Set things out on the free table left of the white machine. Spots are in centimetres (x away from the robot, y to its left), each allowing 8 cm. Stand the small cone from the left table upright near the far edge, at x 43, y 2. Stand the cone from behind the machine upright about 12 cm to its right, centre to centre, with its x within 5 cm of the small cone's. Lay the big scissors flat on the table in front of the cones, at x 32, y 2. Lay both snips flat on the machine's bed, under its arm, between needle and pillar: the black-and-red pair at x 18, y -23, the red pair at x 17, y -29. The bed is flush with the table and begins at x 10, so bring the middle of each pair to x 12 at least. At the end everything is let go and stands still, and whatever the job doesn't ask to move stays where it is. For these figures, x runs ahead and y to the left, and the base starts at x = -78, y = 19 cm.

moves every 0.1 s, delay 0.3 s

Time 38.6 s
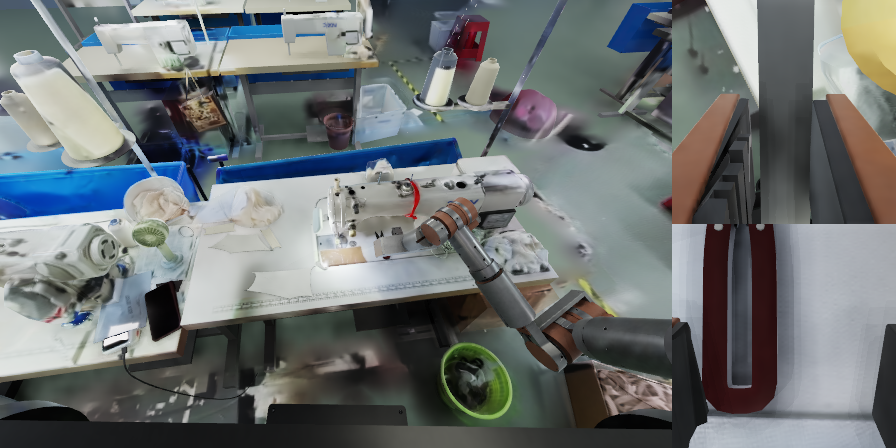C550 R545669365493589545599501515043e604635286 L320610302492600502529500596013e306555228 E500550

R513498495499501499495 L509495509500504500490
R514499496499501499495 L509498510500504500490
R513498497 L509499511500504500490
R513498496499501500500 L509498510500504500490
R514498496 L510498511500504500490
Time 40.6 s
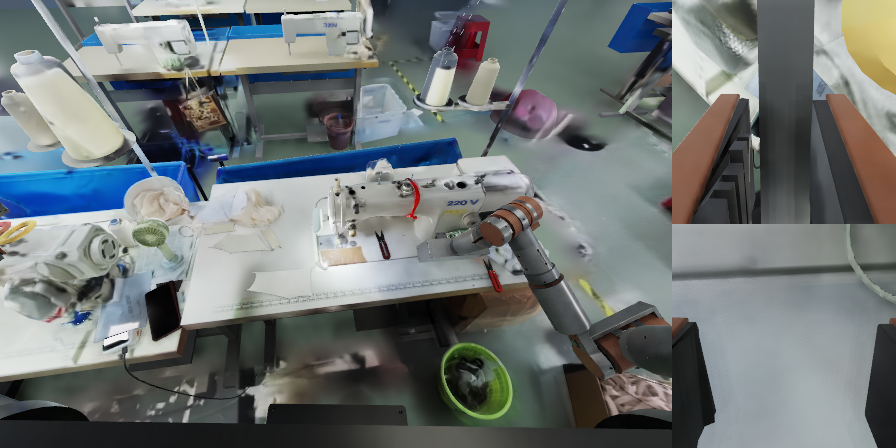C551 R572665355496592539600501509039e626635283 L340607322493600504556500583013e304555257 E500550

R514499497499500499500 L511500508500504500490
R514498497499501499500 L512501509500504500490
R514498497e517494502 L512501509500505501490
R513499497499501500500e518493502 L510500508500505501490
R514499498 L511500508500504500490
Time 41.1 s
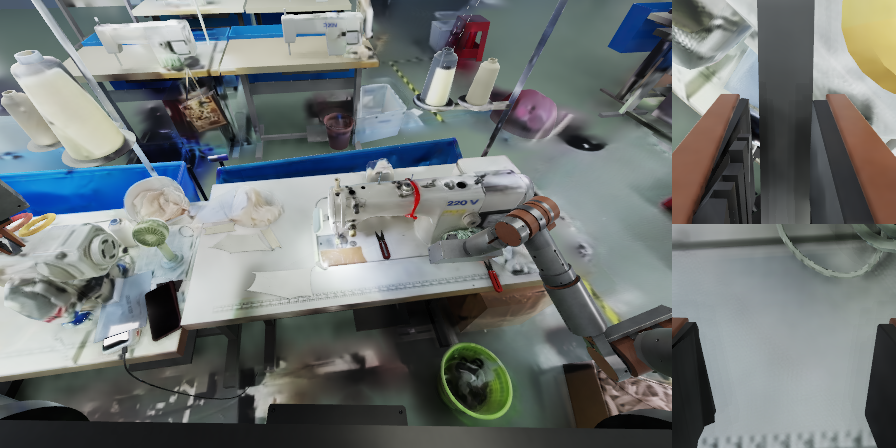C551 R580664353497593537600500507039e633634282 L346607326494600506563499578013e305556264 E500550

R514498498499500500500 L512501508500504500490
R515499497 L512501508500505500490
R515499498499501500500 L512501509501505500490
R515499498 L511501509501505500490
R514498498499501500500e516492501 L511501507500505500490e505508516
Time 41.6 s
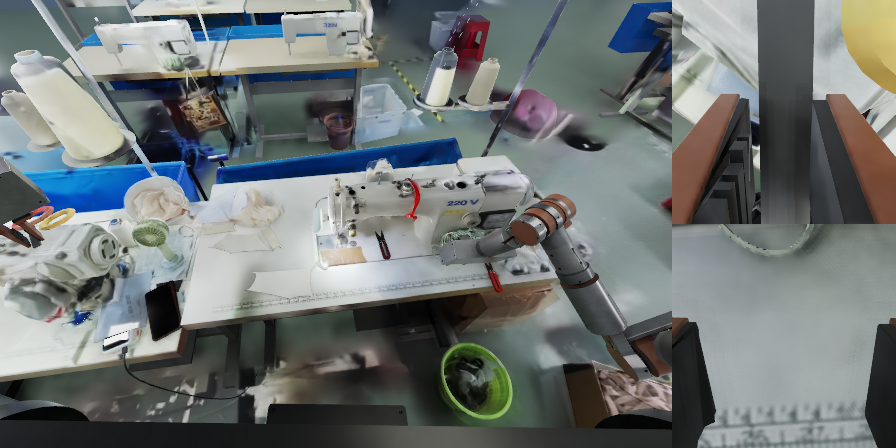C551 R587664352497594535600501506039e640632281 L352607331493600507569500572013e307557272 E500550

R514499497e518491502 L512501508500505501490e506509517
R514499498499500499500 L512502507500505500490
R514499498498500499500 L512501507500504500490
R514499498 L511502507500504500490
R515499498499501500500 L512502508500505500490
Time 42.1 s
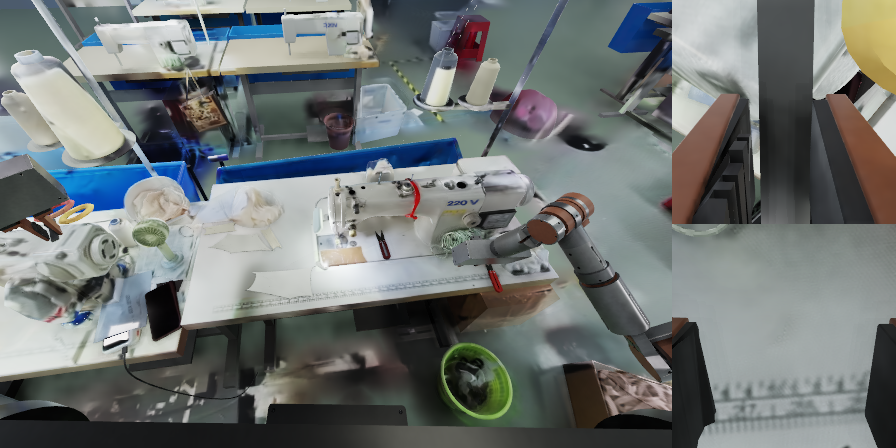C551 R594663350498594533600501505039e648629280 L358608335493599508576500565013e310559280 E500550

R515499498 L512502508500505501490
R514499498e517490498 L512502508501505501490
R514499498499500500500e517489499 L512502507501505500490
R515499498 L511502507500504500490
R513500498498501500500 L510502507500504500490e507508513
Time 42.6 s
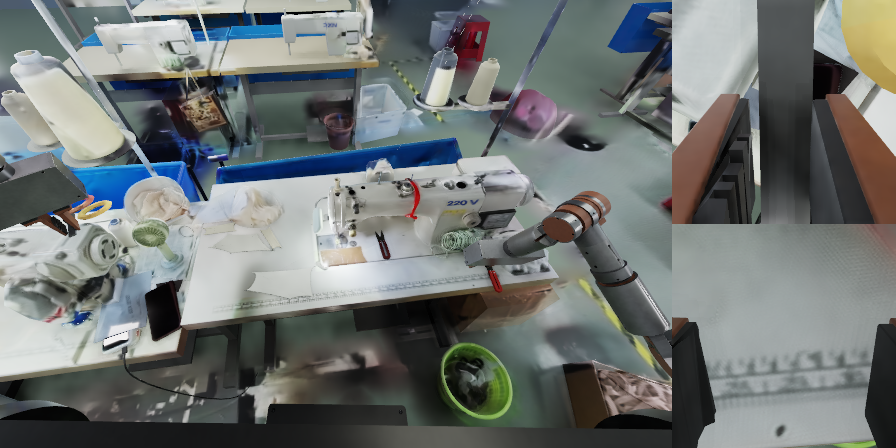C551 R602663349498595532600501504039e654626279 L364609339493599509581500559013e313560286 E500550

R508500498 L507501504e505508508
R507500499 L507502503500502500490
R508500499 L507502504500502500490
R509500499e511491499 L507503504500502500490
R508501499e511491500 L506502504500503500490
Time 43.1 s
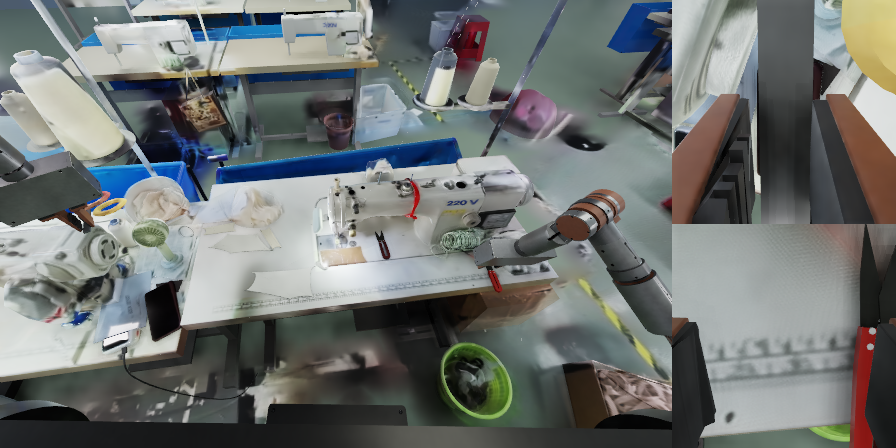C550 R607663348498596529600501503039e660623278 L369610342494599510584500554013e315563291 E500550

R508501499499500499500 L506502503
R506500498 L505502503500502500490
R505500499 L505502503
R505500500 L504501502
R504500500 L503500501500501500490e503507504
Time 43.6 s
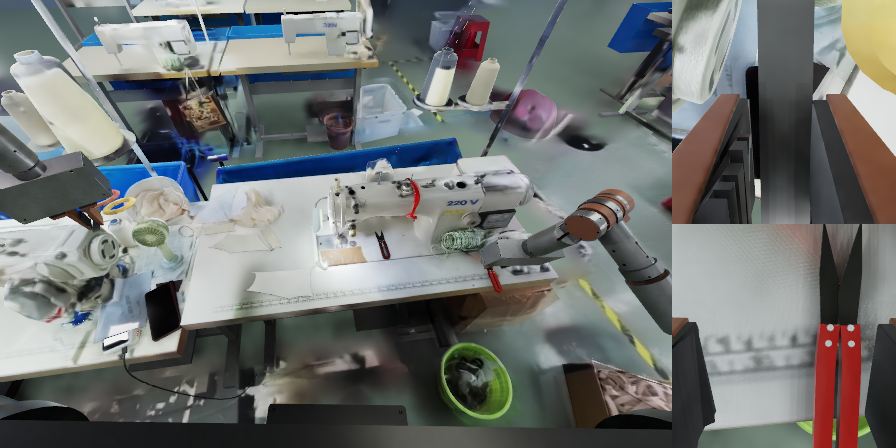C550 R611662348499596529600501503039e664620276 L372611344494599511587500550013e317564294 E500550

R503501499e507493501 Le502507502
R503501499499501500500e507493501
R504501500
R503501500
R503501499
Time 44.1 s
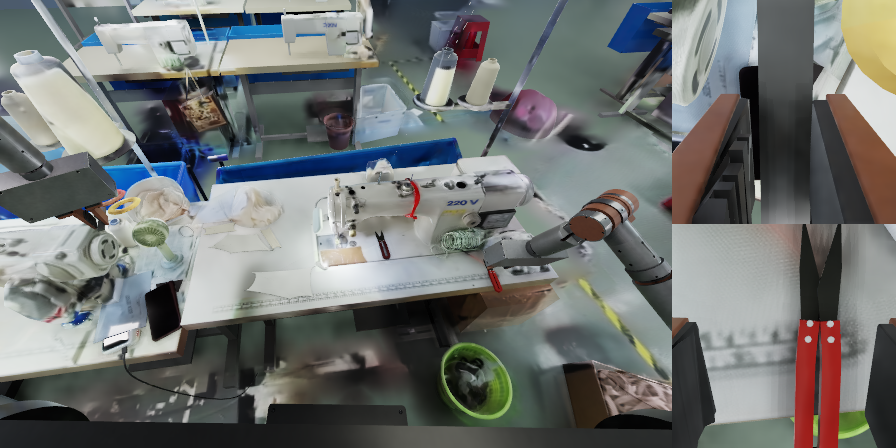C550 R613663348499596529600500502039e666619276 L374611344494599511587500549013e318565296 E500550

R503501499
R503501500
R503501500
R502501499e507493501 Le502507501
R502501499e507492501 Le502507501
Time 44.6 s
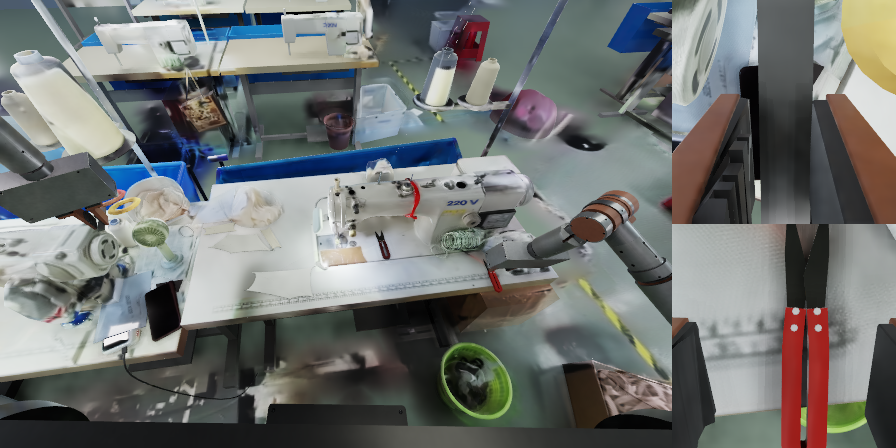C550 R614664347499596528600500502039e668618275 L374611344494599511587500549013e318566296 E500550

R503501500
R503501500
R503501500
R503501499
hold
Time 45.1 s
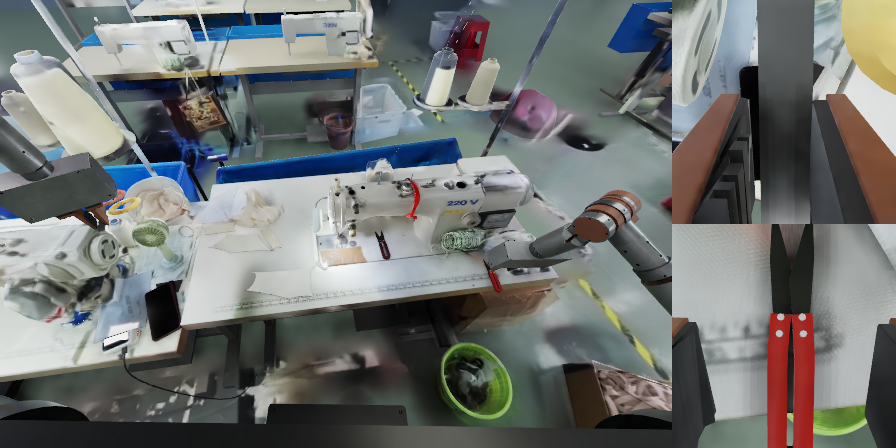C550 R616664347499596528600500502039e670616275 L374611344494599511587500549013e319567296 E500550

hold
hold
hold
R499506500
R499512500
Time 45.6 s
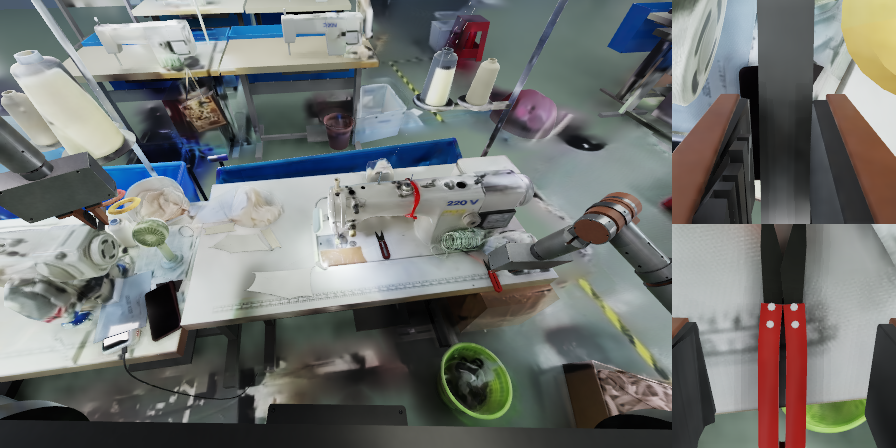C550 R616665346499596528600500502039e670616274 L374611344494599511587500549013e319567296 E500550

R499514499499500500500
R499514498
R499513498
R500511498
R500511499
R500508499
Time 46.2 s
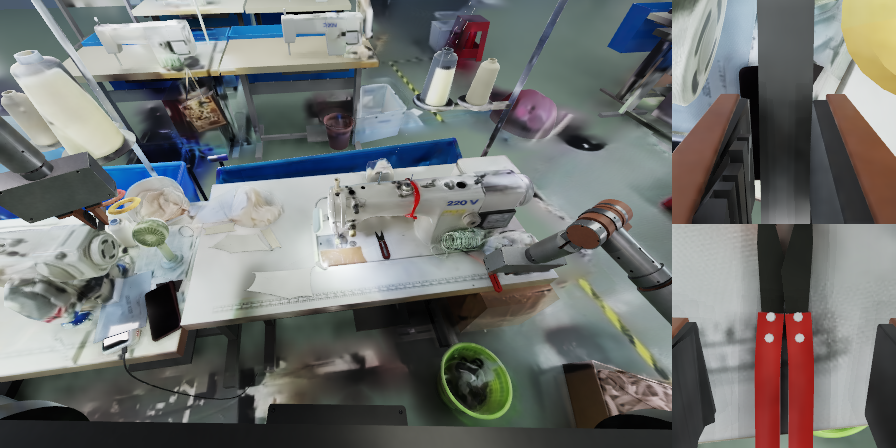C550 R616671347499596528600501501039e669617272 L374611344494599511587500549013e319567296 E500550

R500505499e502497502
R500505500e502497502
R500503500499500500462
R500501500499500500462
R500500500500500500482
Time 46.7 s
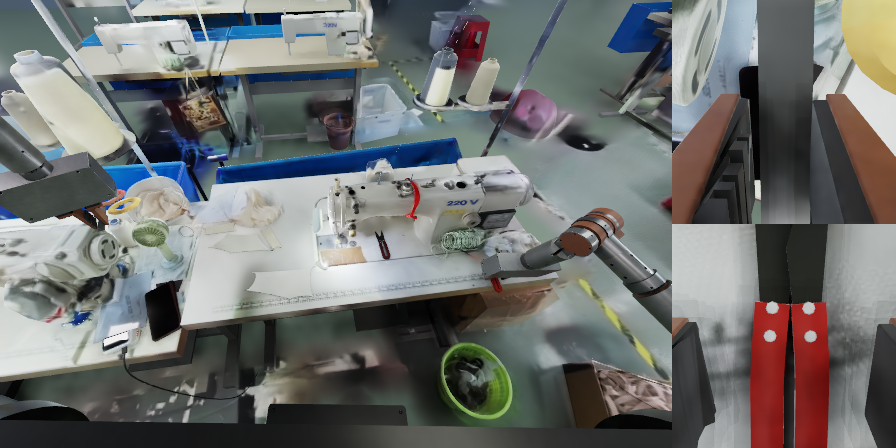C550 R616675346499596527600501502039e669618271 L374611344494599511587500549013e319567296 E500550

R500500500500500500482
R500499500500500500482
R500493500
R500488500
R500486501
R500486501
R500485501
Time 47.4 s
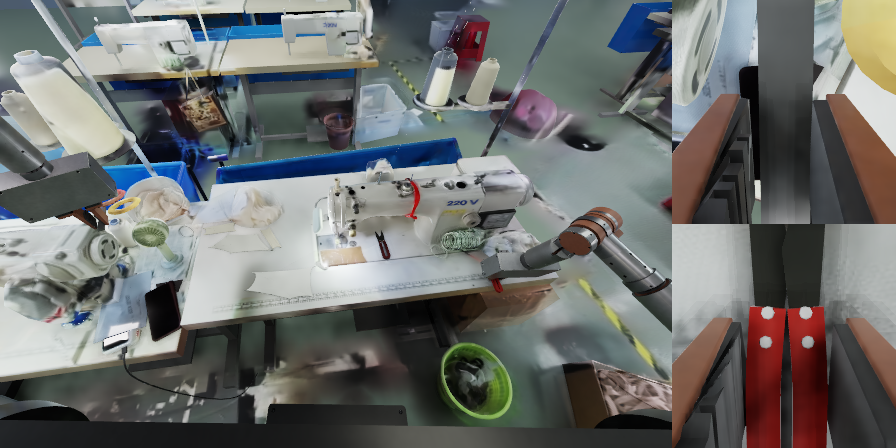C550 R616674346499596526600500502019e669617272 L374611344494599511587500549013e319567296 E500550

R500489501
R500495500
Re503495502
Re503496502
hold
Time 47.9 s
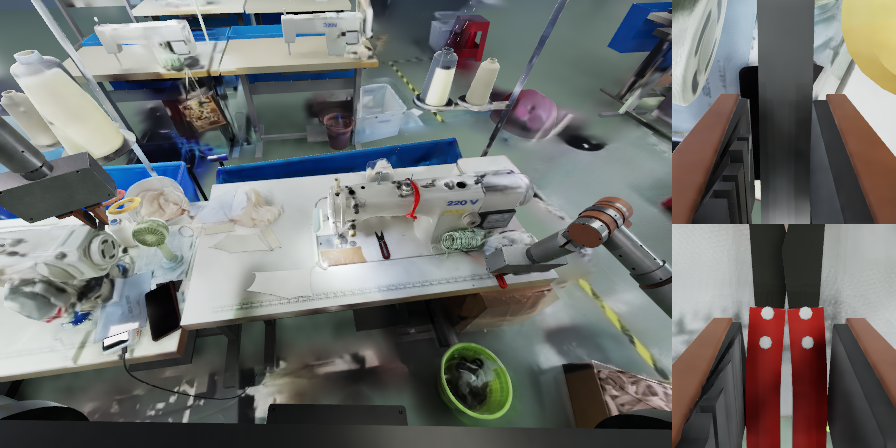C550 R616668346499596527600501502019e670615274 L374611344494599511587500549013e319567296 E500550

hold
hold
R495500498499500500490 L504503502500501500490
R490500496498499500490 L509506505501503500490
R487499495498498500490 L511507506500504500490
R487499495498498500490 L511506505500504501490
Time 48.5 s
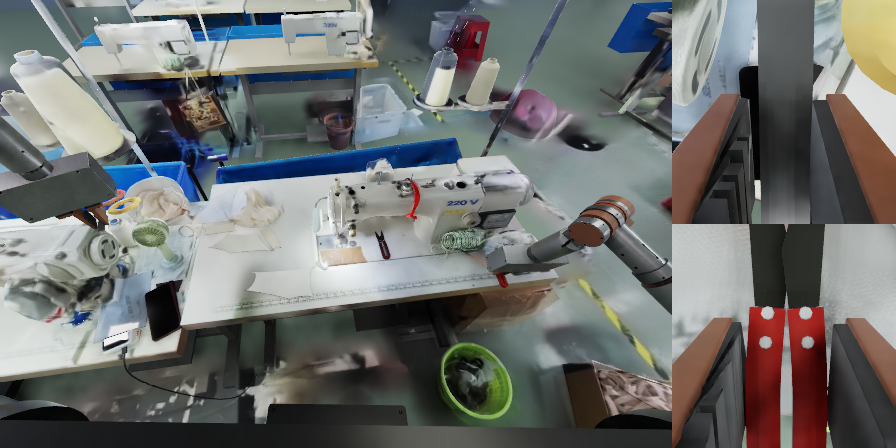C551 R615668346499596526600500502019e670615275 L374611345494599511587499549013e319567297 E500550

R486499495498498500490 L512506505500504501490
R487499495498499500490 L511506505500503500490
R487500498499499500490 L511506505500503500490
R486500500500498500490e493500509 L511507505500504500490
R485500501499497500490e493500510 L511507506500504500490
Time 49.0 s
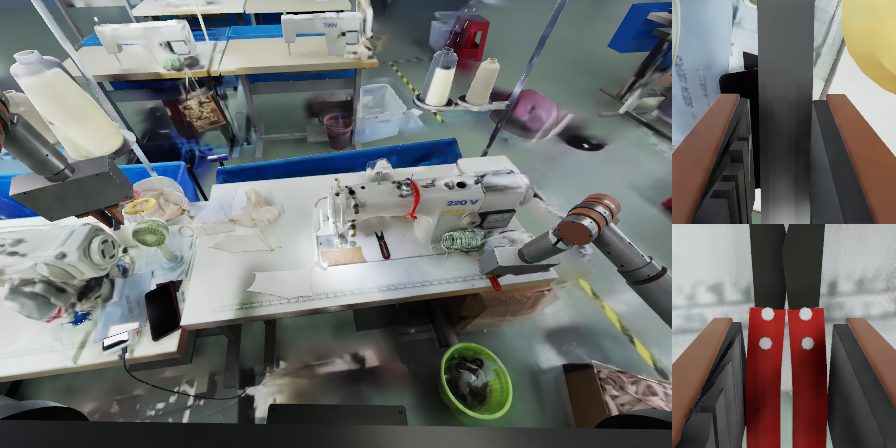C550 R609668343499598522600500505019e666617278 L380615348495599512591500543013e323569301 E500550

R485500501 L511506505500503500490
R485501501500498500490 L512506505500504500490e509509508
R485501501 L511507505500504500490e509510508
R485501501500498500490 L512507505500503500490
R486501501499497500490 L511506505500503500490
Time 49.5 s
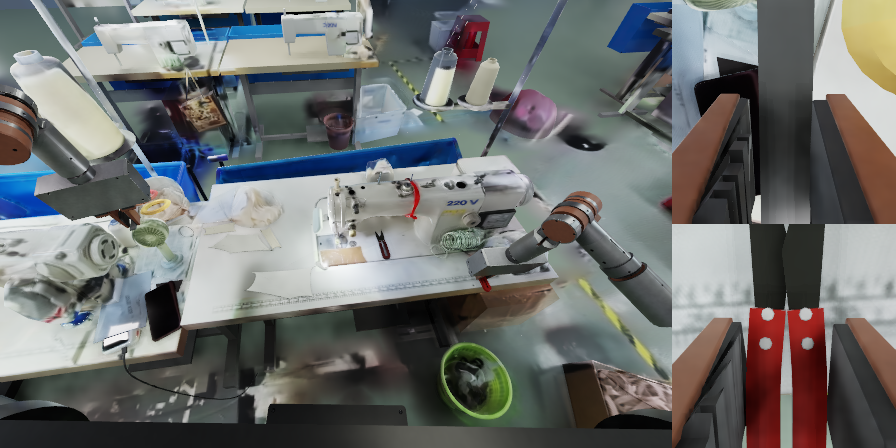C550 R601668343498598521600500508019e661619282 L386619351495599512593500536013e327571305 E500550

R487500502e493499509 L510506505501504500490
R486500504501499500490e493499509 L511506506501504500490
R487500505501498500490 L511507505500504500490
R486500504 L512507505500504500490
R486500504500499501490 L512506506500503500490
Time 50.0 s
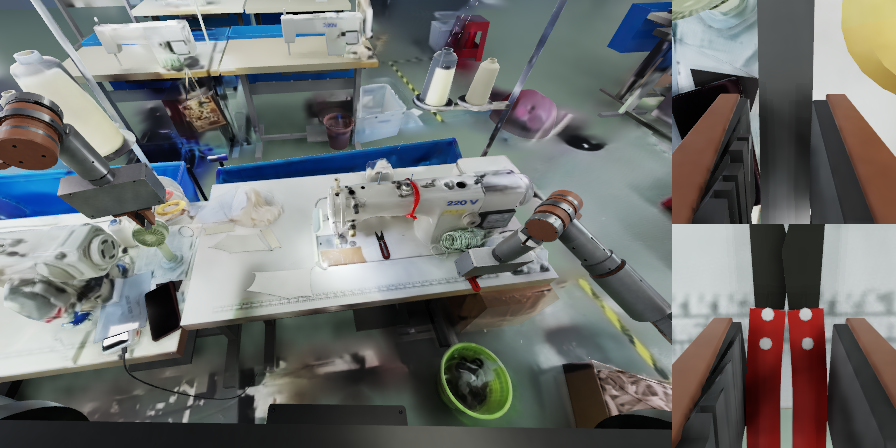C550 R594669344498598520599500512019e655621286 L392622354496599514595500530013e331575309 E500550

R486500504500498501490 L511506505500503500490
R486500504 L511506505500504500490
R486500504501499500490 L510506505500504500490
R487499506 L511506505500503500490
R488499507 L511506505500503501490
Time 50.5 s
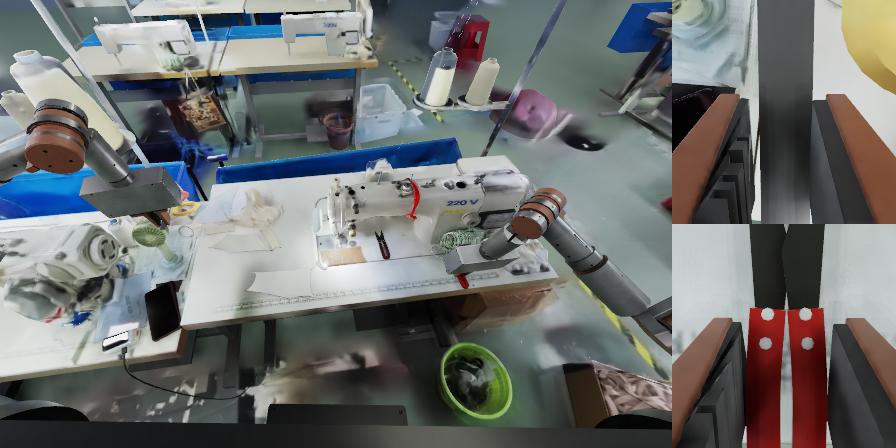C550 R587669346496598521599501514019e650622289 L398625356497599514597499524013e335576312 E500550

R487499508501499500490 L512507505500504500490
R488499507e492497509 L511506505500504500490
R487499507e492497509 L511506506501503500490
R488499508 L512506506501504500490
R487499507501499501490 L511507505500504500490
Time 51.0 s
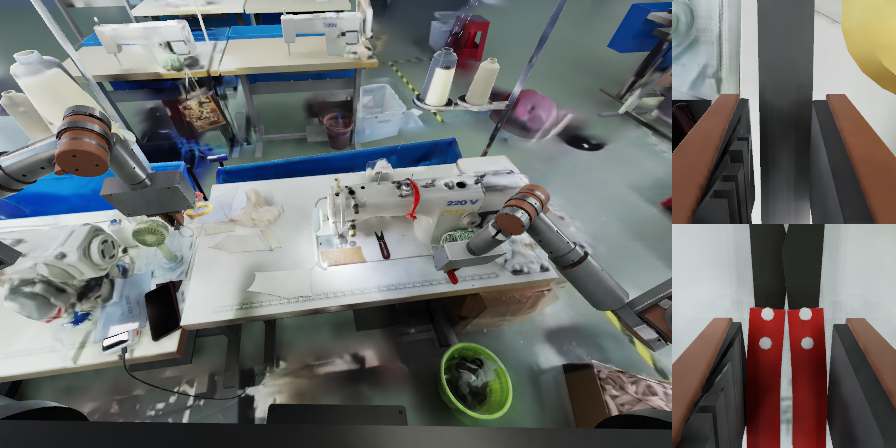C550 R581669350497598522599500516019e643623293 L404629359498599514598500517013e339578315 E500550

R488499507 L511506505500503500490
R489500507 L510506505500503500490
R488500508 L511506505500504500490
R488499509 L511506505500504500490
R488499509 L511507505500504500490
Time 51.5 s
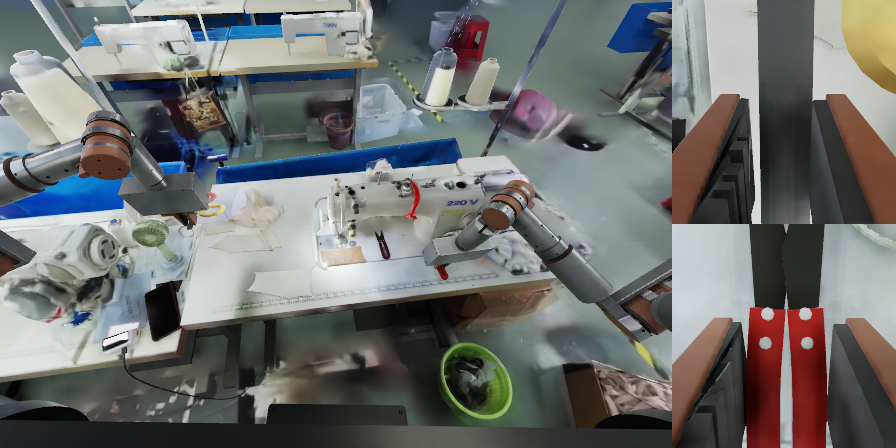C550 R575669354496597522599501516019e638623296 L410632362499599516599499511013e344580318 E500550

R488499509501500500490 L512506505500503500490
R488499508 L512506505500503500490
R488499508 L512506506501504500490
R489499508 L510506505500504500490
R489500508501500500490 L510506504500503500490
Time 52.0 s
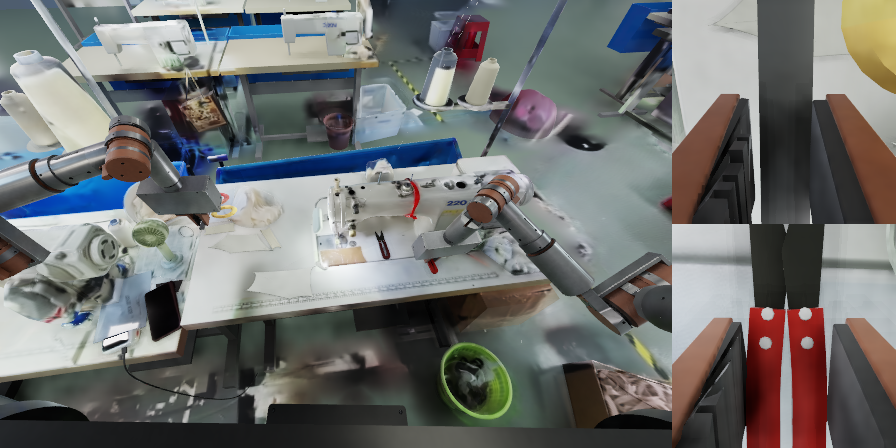C550 R569669358496597523599500516019e632623300 L416636365500599516600499504013e348581320 E500550

R489500509 L511507506500503500490
R489500509501500500490 L511507506500504500490
R489500509 L511506505500504500490
R489501509501501500490 L512506505500504500490
R488500509 L512506505501503500490
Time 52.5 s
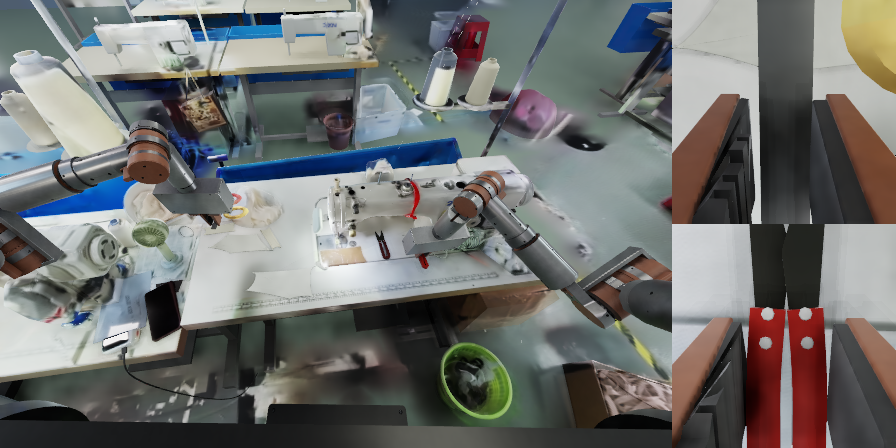C550 R563669363496597524599500516019e625622302 L421639368501599516600499498013e353582323 E500550

R488500509 L511506505501503500490
R490500508 L510506505500504501490
R490502508501501501490 L511506505500504500490
R490505508 L511507505500503500490
R490506508 L511507505500503500490
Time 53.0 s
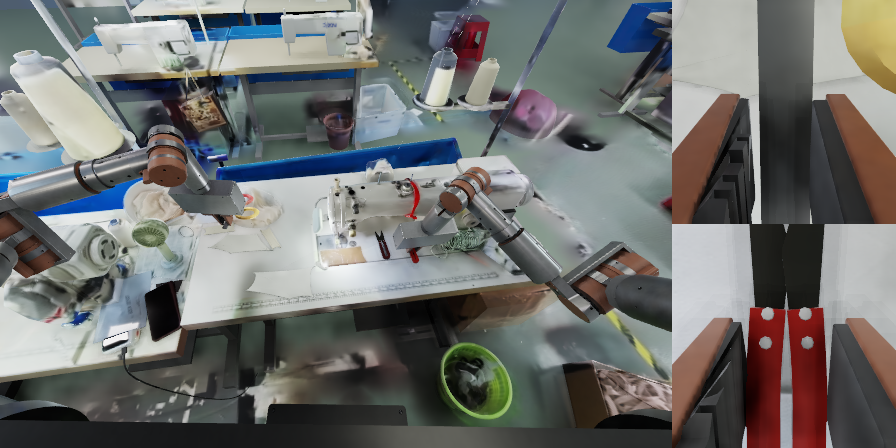C550 R557670368496597525599500515019e619622305 L427643371502599517600500491013e357583325 E500550

R491505508 L511506505500504500490
R494506505 L511506505500503500490
R497508502 L511506505500503500490
R499506500 L511506505500504500490
R500504500 L512506505501504500490
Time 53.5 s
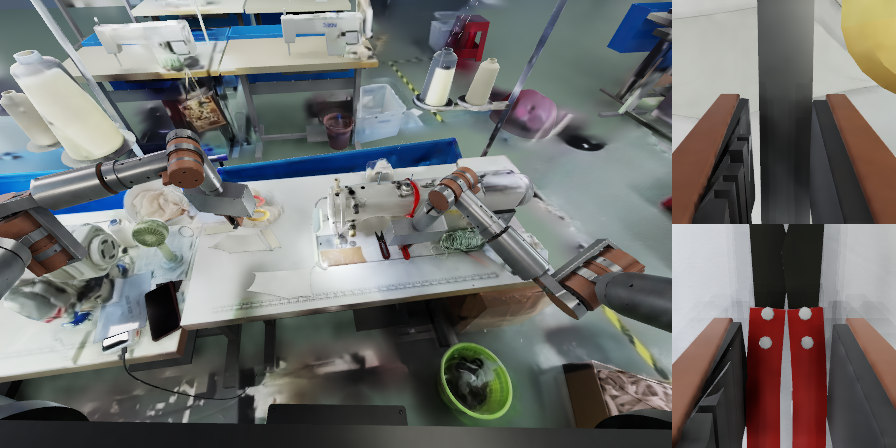C550 R553673372496596526599501514019e615621306 L433646373503599517599500485013e362584326 E500550

R500502500500500500516 L512506505501503500490
R500500500500500500516 L511507505500503500490
R501497499501500500508 L511507506500503500490
R501495497 L511507505500503500490
R502493495 L511507505500503500490
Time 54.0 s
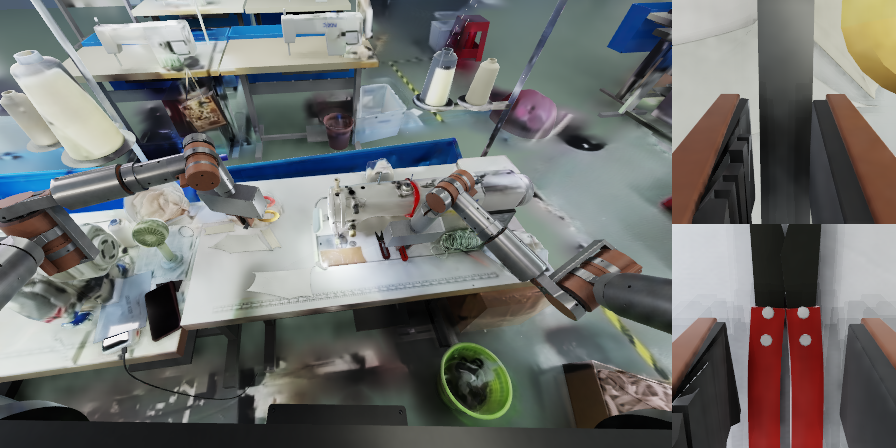C550 R553674372496596526599501514035e615622305 L439650376504598517598500478013e368585328 E500550

R504490493501499500500 L510507505500503500490
R505489492 L510507505
R505490492501499500500 L511507506500502500490
R505490493502499500500 L511508505500503500490
R505490493 L510508505500503500490
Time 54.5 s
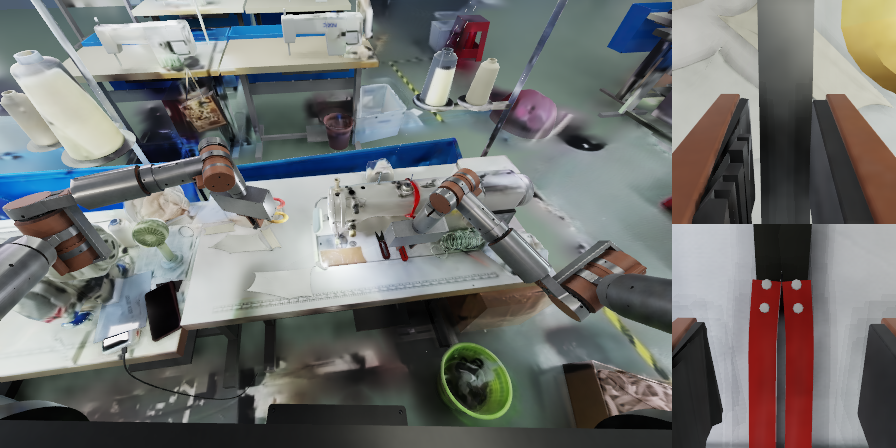C550 R554670369495596528599500515035e617622305 L444654379505598517597500474013e373586329 E500550

R505491492501499500500 L510508505500503500490
R506491494502498500508e507503495 L509508504
R508490495501497500508e509502496 L509509504501501500490
R508490495501497501500 L509509505
R509490496 L509509505500502500490e510498502
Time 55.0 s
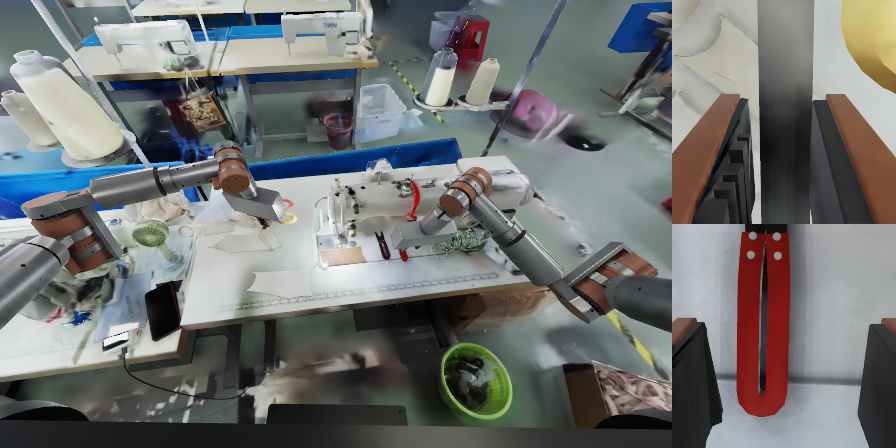C550 R556665364494595530598500518041e621622304 L450658382506598517595499469013e379587330 E500550

R510491495501498500500 L509509505e510498502
R509490495501497500500 L509509505500501500490
R509490495 L509510504500502500490
R508490496501498500500 L509509504
R508490497501497500500 L507509504
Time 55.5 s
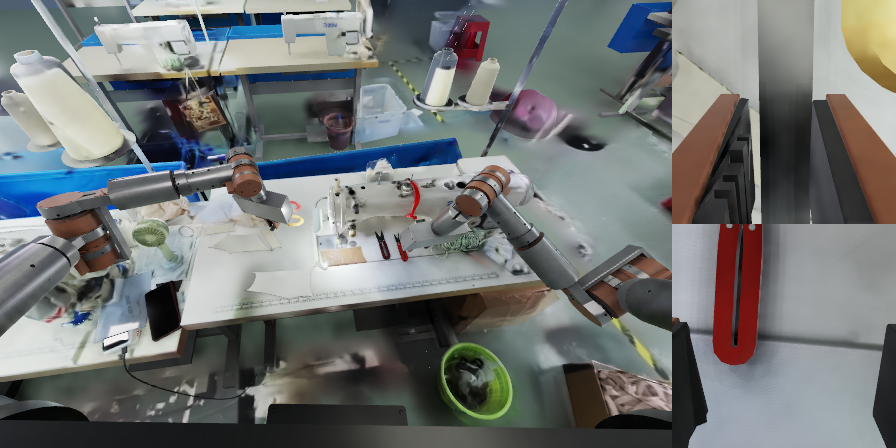C550 R560660362492595532597500523043e627622303 L455663385507598518594500467013e384588331 E500550

R509490497500497500500 L506511503500501500490
R510490498499497500500 L507512503
R510490498500497500500 L507512503
R509490499500498500500 L506511503500501500490
R509490499499498499505 L504512502
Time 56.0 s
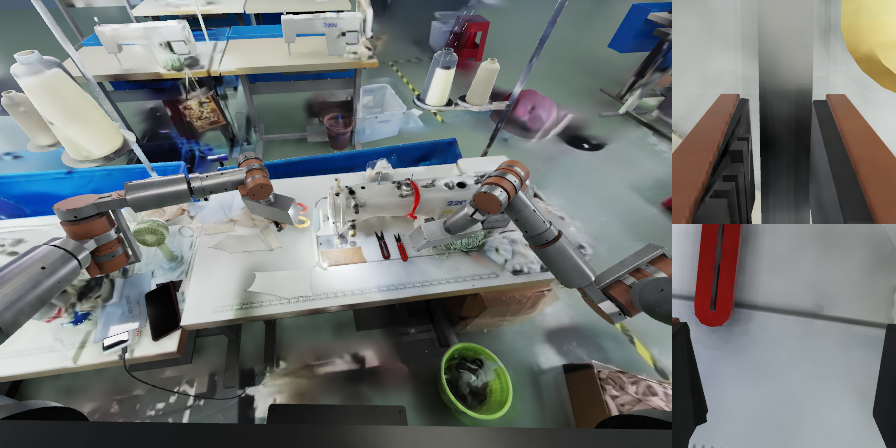C550 R565655360491595531596500528043e632620303 L458668387507598518594500465013e389590330 E500550

R510489499500497499505 L501513500
R510488499500497500500 L500509499
R510489499499497500500 L500505500
R509489499499497500500 L500502500500501500515
R509490499500497500500 L500501500500501500515
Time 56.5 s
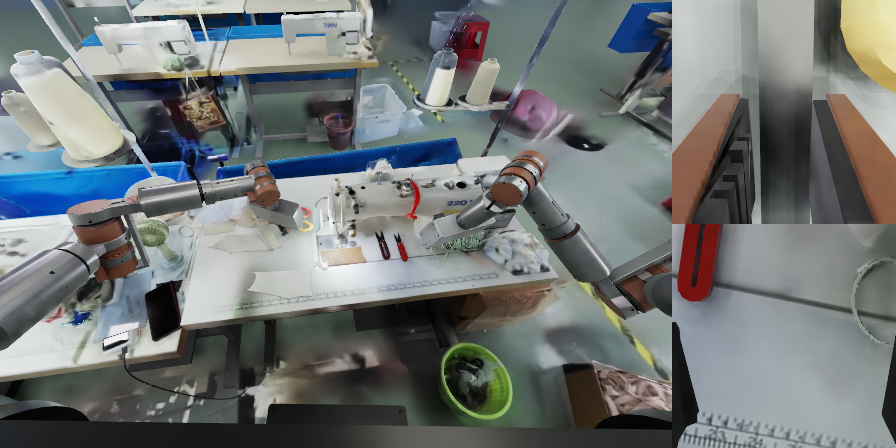C550 R570649359490595530595500533048e637617305 L460675388507598518594499465013e393592330 E500550

R510490499500497500505e513488504 L500500500500500500506
R510490499499497499505e513487505
R510489500499497499505 L499493500
R509489500500497500500 L499488500
R510489500500497499500 L499486500
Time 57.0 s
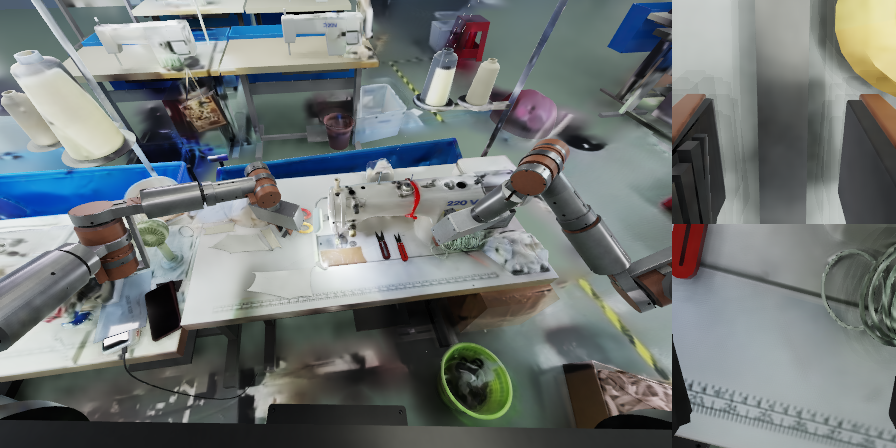C550 R575644358488595528593501538052e642613306 L460675388507598518593499464027e393592330 E500550

R511489500499497499500 L499485500
R509489500 L499486500
R510489500500497500506 L496487499500499500505
R510489500500496500506 L492489498500499500505
R510490500499497499500 L491490497
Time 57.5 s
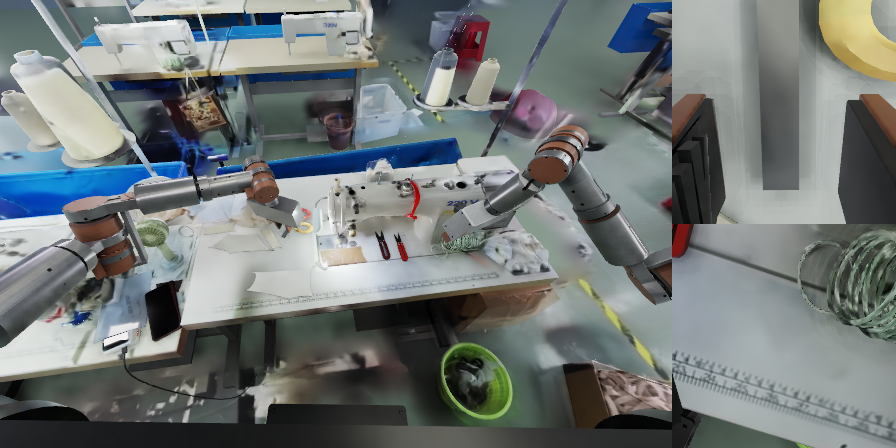C550 R580639357488596525590500543056e647608308 L460669387507598518593500463027e391590330 E500550

R510490500499497499500 L491490497
R509489500500497500500e512486503 L491489497
R510489500499497500500e513485502 L491489497501499500500e487491502
R511489501499497499500 L491490497e487491502
R509490501500497499500 L491490498
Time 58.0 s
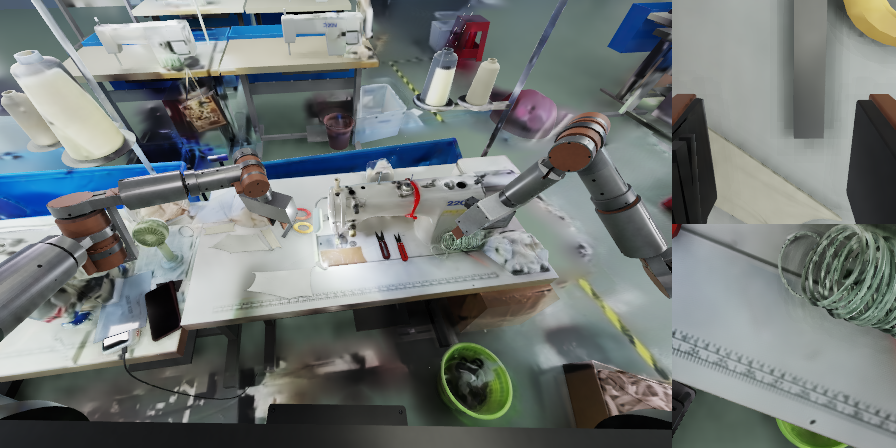C550 R585633357486596524587501549062e651604308 L456663386507598518593500463031e385587331 E500550

R509490500500497499506 L490490498500499500505
R510489500499497500506 L489491496500498500505
R510489501499497500500 L489492496
R510489501500497499500 L489492496
R510489500500497499500 L489492497
